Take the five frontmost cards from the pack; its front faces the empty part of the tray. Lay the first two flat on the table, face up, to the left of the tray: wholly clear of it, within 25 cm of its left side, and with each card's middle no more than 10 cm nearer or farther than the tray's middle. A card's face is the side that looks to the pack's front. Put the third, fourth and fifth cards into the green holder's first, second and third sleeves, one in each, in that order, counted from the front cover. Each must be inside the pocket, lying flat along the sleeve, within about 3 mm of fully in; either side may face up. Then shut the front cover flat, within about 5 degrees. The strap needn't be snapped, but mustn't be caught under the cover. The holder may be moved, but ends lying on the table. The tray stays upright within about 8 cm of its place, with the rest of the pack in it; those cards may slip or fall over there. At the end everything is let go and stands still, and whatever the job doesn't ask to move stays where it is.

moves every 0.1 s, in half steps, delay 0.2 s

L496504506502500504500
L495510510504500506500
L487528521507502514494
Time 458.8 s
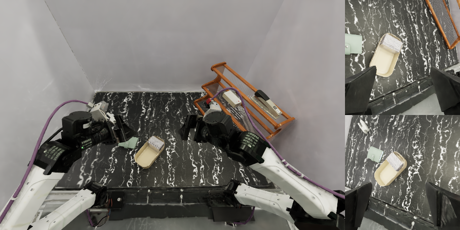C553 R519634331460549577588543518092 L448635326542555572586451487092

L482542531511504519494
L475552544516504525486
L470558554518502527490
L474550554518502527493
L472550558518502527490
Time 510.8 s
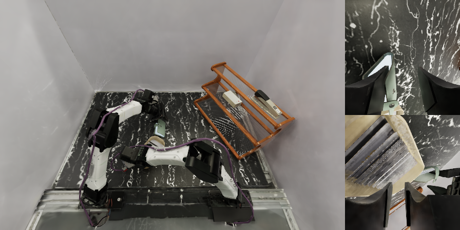C553 R463690336486580559461441570021 L484692385550581530585447502049

L506494506
L508494505
L508494505
L506494506
L506494506
L506494506
L504496504
L502496502
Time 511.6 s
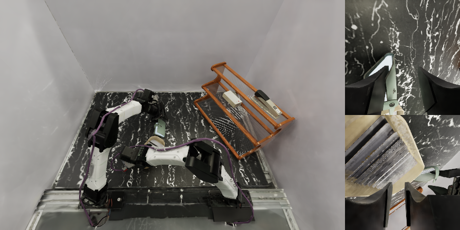C553 R463690336486580559461441570021 L484692385550581531585447502049

hold
hold
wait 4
L500510496499502510500
L497520490499504518500
L495528490500506526505
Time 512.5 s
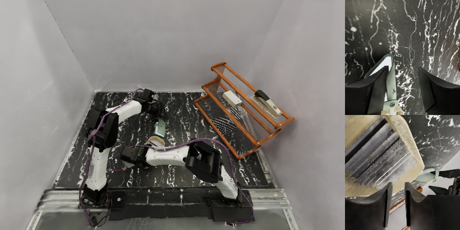C553 R463690336486580559461441570021 L484691386550581532585447501049

L499538486498510532505
L503542486496510532506
L505550486494510530500
L499564484492508523500
L495578482487506517500
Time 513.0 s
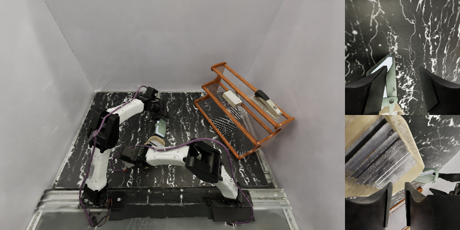C553 R463690336486580559461441570021 L486688387542583536590456496055

L490580479485504513500
L488580479485502511500
L488582477485502511500
L488586477485502511500
L488582477485504509500
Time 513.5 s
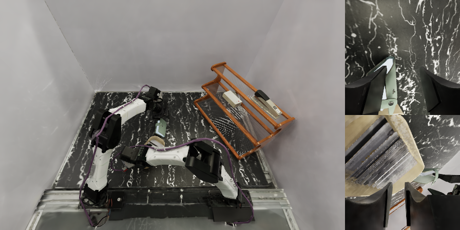C553 R463690336486580559461441570021 L487689387540584536591459495055

L490576479487504509500
L493572480487504509500
L493572480487504509500
L493570480487504509500
L493570480487504509500
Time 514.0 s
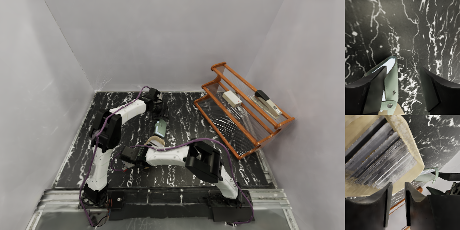C553 R463690336486580559461441570021 L486691387539585536592460495055

L493564480487502509500
L493554480488502507500
L493554480486502507500
L493552480488502507500
L491552481486502507500
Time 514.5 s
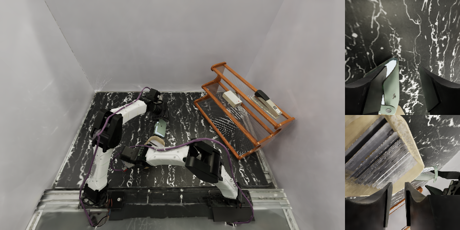C553 R463690336486580559461441570021 L486693387539585536592460494055

L490550479487502509500
L486546475487500509500
L484544475487500511500
L484544475487500511500
L484544475487498511500
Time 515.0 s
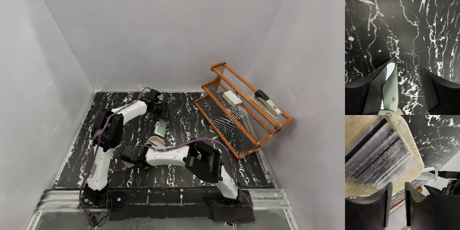C553 R463690336486580559461441570021 L488694387541584535591459493055

L484544475487498511500
L484544475487498511500
L482544475485498511500
L482544475485498511500
L482544475485498513500
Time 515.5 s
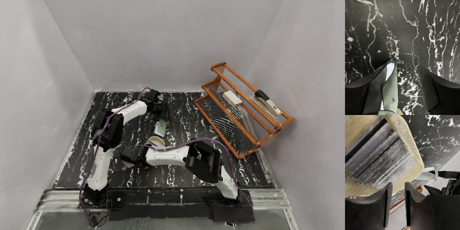C553 R463690336486580559461441570021 L488694387542584536590458493055

L482544475485498513500
L500500500500500500500
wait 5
L491498489492506497500
L485496481485514491500
L474492476479518487500
L468488472473520484500
L460482477473520482496
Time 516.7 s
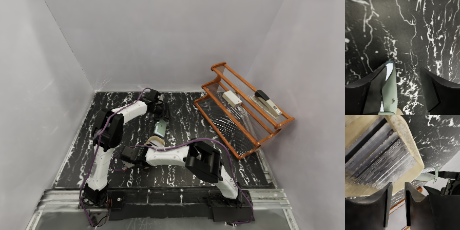C553 R463690336486580559461441570021 L489694387546582533589455489055

L454476477471518484500
L453474481475516482500
L455470485476516478500
L455470487480512475500
L455470491482510473500
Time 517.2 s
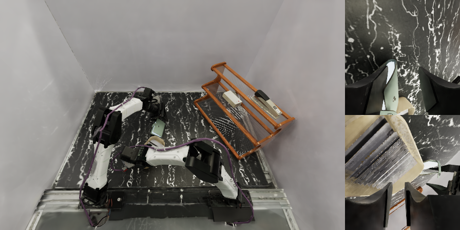C553 R463690336486580559461441570021 L484695386557580519582445486051

L450472495484508475500
L448476502487506479500
L458476503491502485500
L458474505495500490494
L458472507498498496494
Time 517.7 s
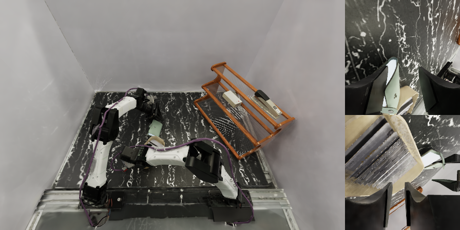C553 R463690336486580559461441570021 L476695386569572507572431488051

L459474509500498496495
L465470510
L467468512
L465468512
L463468515502496498500
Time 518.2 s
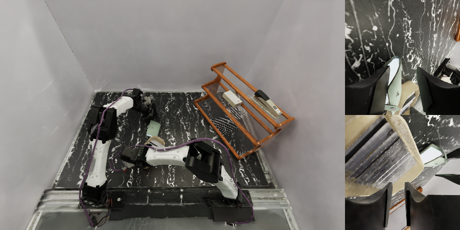C553 R463690336486580559461441570021 L473695386570571506571430489045

L461466515502496498500
L465466516504494498500
L471466516504496498500
L477466516506496498500
L481466515506496498500
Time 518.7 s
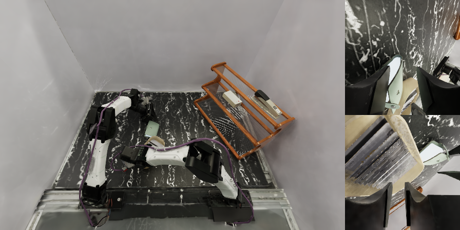C553 R463690336486580559461441570021 L469696386571570504570430491044

L483466515506496498500
L483466515506496498500
L485466515506496498500
L491466515506498498500
L503466512508500495500
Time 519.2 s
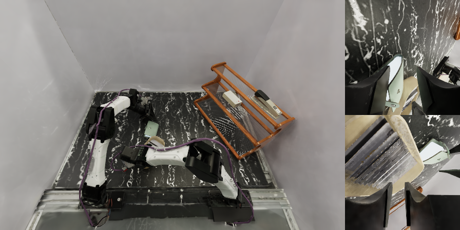C553 R463690336486580559461441570021 L467696386571571505571430492044

L513470507508502495500
L514478499504504496500
L514480499504502496500
L512480499
L508482501
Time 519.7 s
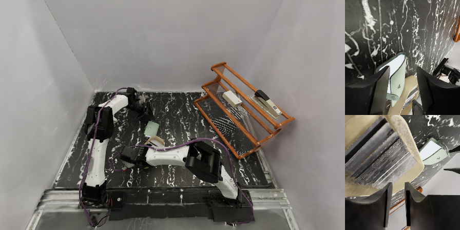C553 R463690336486580559461441570021 L465694388570571507571430493044

L506484502
L506486500
L506490500
L506496500
L504502500
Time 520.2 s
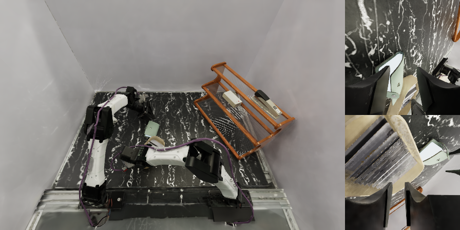C553 R463690336486580559461441570021 L465692388571570508571430492044

L504506498
L502506498
L502506498
L502506496
L500506496
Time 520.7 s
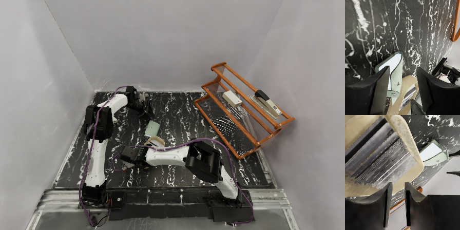C553 R463690336486580559461441570021 L466691388572569508570429491044

L500506496
L500506496
L500506496
L490510497496502502500
L482514499496504500500
L472514504496504500500
L463516509
L457522513498506502500
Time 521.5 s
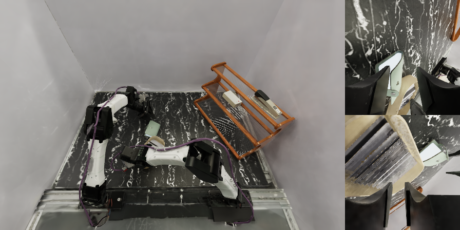C553 R463690336486580559461441570021 L466691388572569507570429491044

L447532514
L447538510502512506500
L450536501509520507500
L458530495519530511500
L461526493525538512500
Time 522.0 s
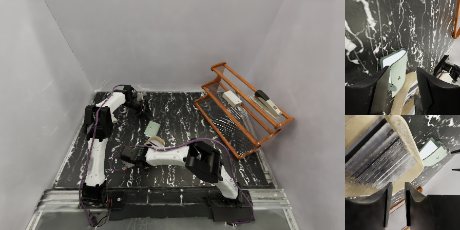C553 R463690336486580559461441570021 L461690390572569507570429487044

L463526491527542514500
L463526491529544516500
L463530491527544516500
L461534489527544518500
L461534489527544518500
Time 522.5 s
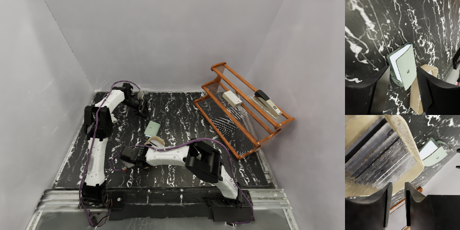C553 R463690336486580559461441570021 L458689389571570505566437460044

L461534487527544520500
L463532487527544518500
L465526488529544518500
L469520488529546518500
L471514486531546516500
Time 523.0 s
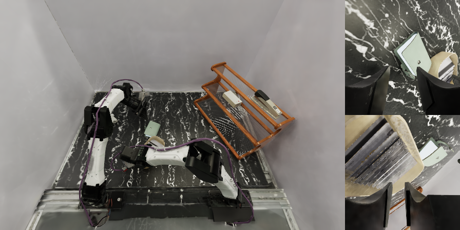C553 R463690336486580559461441570021 L455690387568574502556450434044

L475508482531548516500
L481502479531548516500
L482496473529550516500
L484492473529550514500
L484492471529550514500
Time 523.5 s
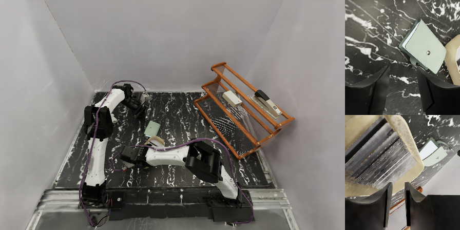C553 R463690336486580559461441570021 L453692386564577499539466415044

L484496467527550514500
L484498465527550514500
L486498467527550512500
L486498467525550512500
L484496469523546510500
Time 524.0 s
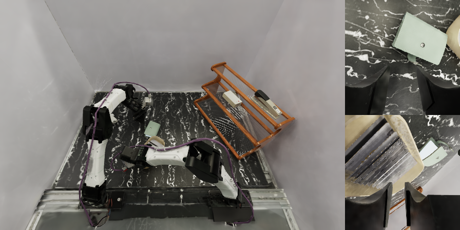C553 R463690336486580559461441570021 L453690382561579496515483403044

L484498475517536511500
L482500473513532511500
L484500473511530509500
L484502471509530509500
L484500471509528509500
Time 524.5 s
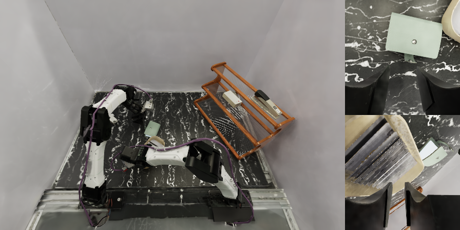C553 R463690336486580559461441570021 L454689379559580494494497400044

L484500471509526509500
L484500475505520510500
L485500481503514510500
L485502487501510510500
L483504487497508510500
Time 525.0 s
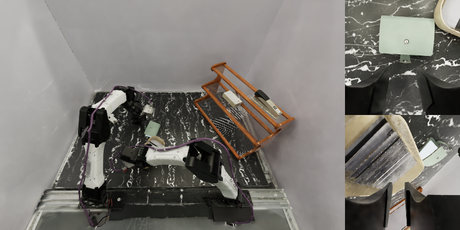C553 R463690336486580559461441570021 L454688376558581492482504402044

L483504487497506510500
L483502487497506508500
L485502489497504508500
L489500493496502504500
L494498496
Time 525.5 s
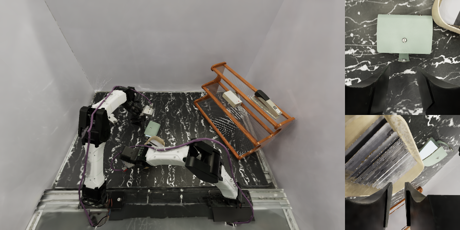C553 R463690336486580559461441570021 L453689375556582491479503402044

hold
L498498506
L500498506
L500500506
hold
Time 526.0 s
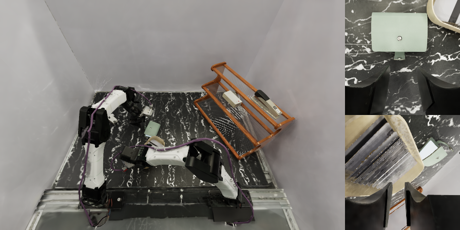C553 R463690336486580559461441570021 L452688374554583489477502403044

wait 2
L502504500
L502504500
L502504500
L508516503502504500495
L515526507504506500495
L517536507504508500494
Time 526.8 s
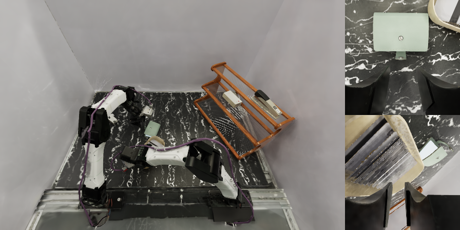C553 R463690336486580559461441570021 L452688374554583489477502403044

L518544505504508500500
L516552499500506500500
L512558493496504500500
L505550492494504500486
L503542490494504500486
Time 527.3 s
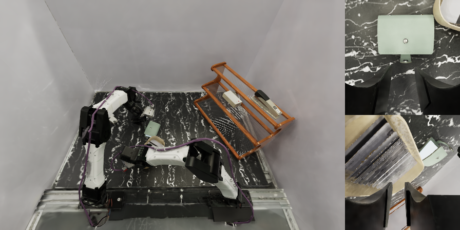C553 R463690336486580559461441570021 L454690376555583491476506403038

L503534490494504500478
L503530490494502500487
L503530490494502500491
L503530490494502500500
L503530490494502500500
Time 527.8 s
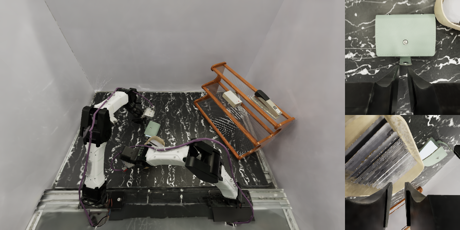C553 R463690336486580559461441570021 L454692376554583491475505403012

L503526490
L503520492
L504510494
L506498504
L505494508504498498500
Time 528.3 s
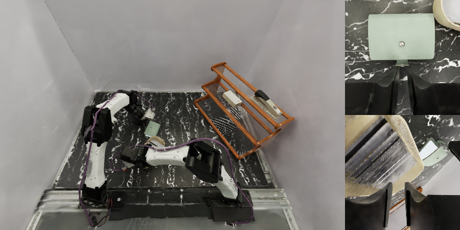C553 R463690336486580559461441570021 L454696374554583488475502403012

L499492514504488494500
L495492520503478490500
L488490523503468484500
L488482525502460478500
L490474527504456474500
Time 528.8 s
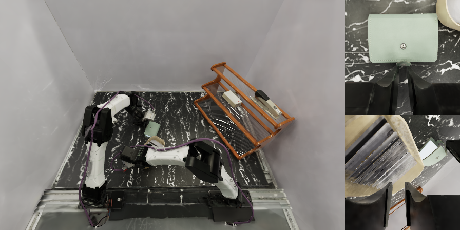C553 R463690336486580559461441570021 L454698375555583489477503403012

L494466530508456471500
L498454534512454467500
L499446538518454465500
L494448530516454465500
L490454523514456465500
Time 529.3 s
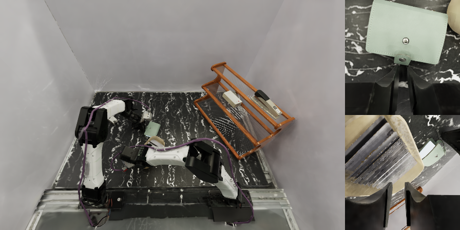C553 R463690336486580559461441570021 L452703374564577500499501400012

L492454525512468471500
L492458523510476475500
L492464523508482477500
L489468515509486479500
L489468511507488483500
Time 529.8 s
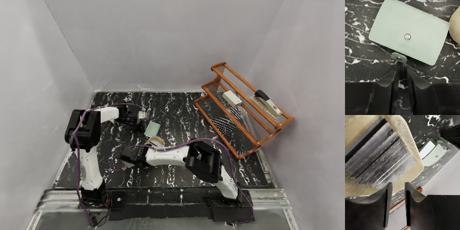C553 R463690336486580559461441570021 L451702373573567514517501402012

L485474509505490486500
L482478507505490486500
L480482505503492486500
L478484506503492488500
L480484507501492492500
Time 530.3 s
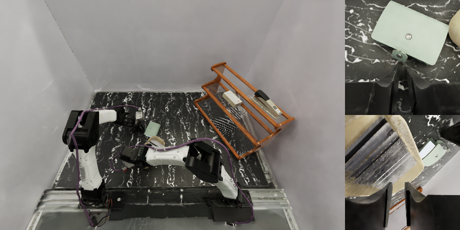C553 R463690336486579559461441570021 L451702372579559517520502402012

L484484507502492496500
L484484507502494498500
L486484507502494498500
L486484507502494498500
L486486507502494498500
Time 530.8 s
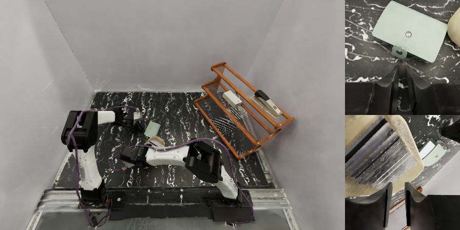C553 R463690336486580559461441570021 L450702372581556518521501402012

L490486507
L494486506
L501486508
L503488508
L502492506
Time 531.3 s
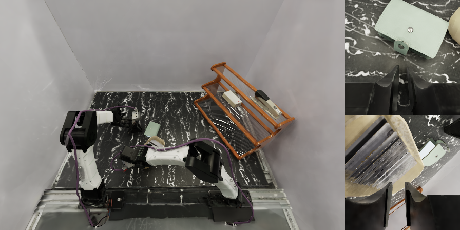C553 R463690336486579559461441570021 L448701372581555520524500403012

L502496506
L502498504
L502498504
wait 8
L501502490498510506500
L502506478495518512500
L502506472491530519511
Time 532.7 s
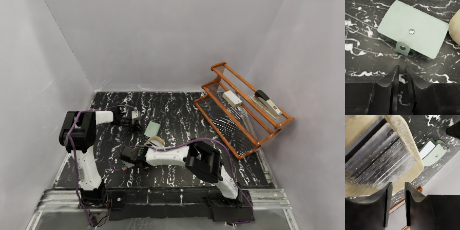C553 R463690336486579559461441570021 L448700373581555521524501403012

L502512466488540523511
L503520464486546525515
L503534458482546525508
L503540452478546524512
L503536456479544521507
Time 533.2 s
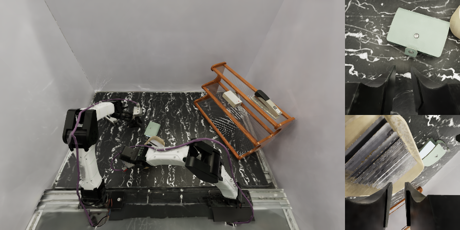C553 R463690336486579559461441570021 L448694377578562512508509401027

L507532461483540519506
L511532461485538517500
L515534461485534513500
L516536467485530511500
L510538465483522509500
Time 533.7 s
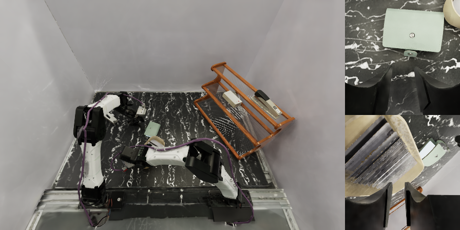C553 R463690336486579559461441570021 L450694378571570496486509401037

L508538465482514507500
L510536467484508505500
L512534471486504503500
L514534471486504503500
L516534469486504503500
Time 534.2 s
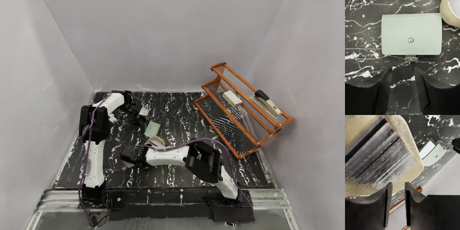C553 R463690336486579559461441570021 L453695378568572490477509403037

L512534469484502503500
L508534467484502503487
L504534468484502503487
L500534468484502503478
L500532470484502503487
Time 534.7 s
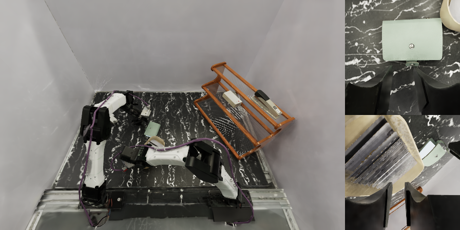C553 R463690336486579559461441570021 L456695378568572490475510404029

L500532470484502503491
L500530472484502503500
L500526476486502503500
L499522480488500503500
L497512486492500503500
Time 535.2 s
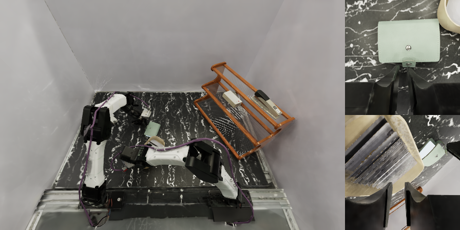C553 R463690336486579559461441570021 L456697376568572487474507404012

L497506488494500502500
L498502494
hold
hold
hold
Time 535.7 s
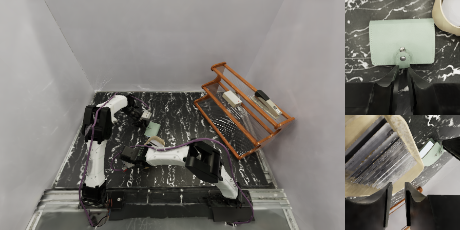C553 R463690336486579559461441570021 L456699374567573484474502403012

L500496504
L500498504
L502498504
L502496504
L500498504
L500498504
L500498504
L500498504
L500498504
L500498504
L500498504
L494498506502498500522
L487498509502498502522
L489496509503498512518
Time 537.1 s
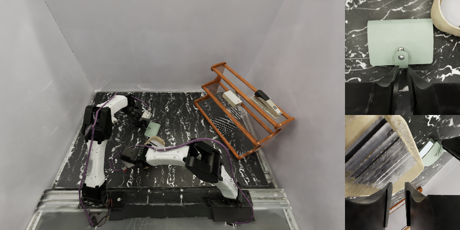C553 R463690336486579559461441570021 L455699374567573483474502403015

L491494509505498520500
L495488508508498526500
L501480510512498527500
L503474514516498529500
L501466518520498531500
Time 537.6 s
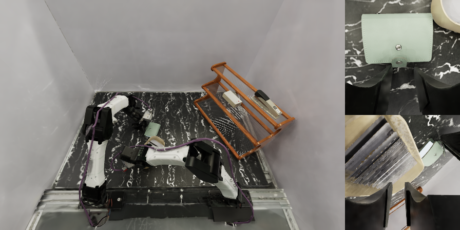C553 R463690336486579559461441570021 L454701373560578483475498403036

L501464518522496535500
L501464518525496538500
L507468514525496540500
L509472509523498543500
L511474509523498539500
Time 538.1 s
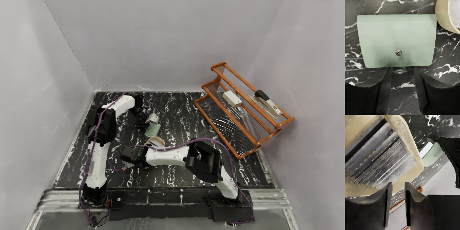C553 R463690336486579559461441570021 L457701373540591488474498403036

L511476509520498533500
L511478511520498525500
L509478515517498517500
L509478515515498509500
L511484515512500505500
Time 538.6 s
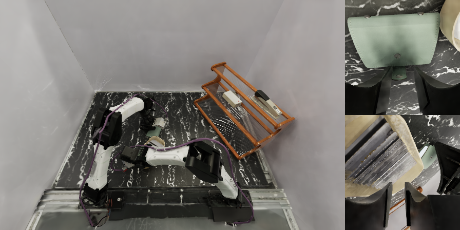C553 R463690336486579559461441570021 L459701371520598493473499404036

L513488513512500503500
L515492513510502503500
L515492511510502501487
L517492509508502497487
L515492507506502496479
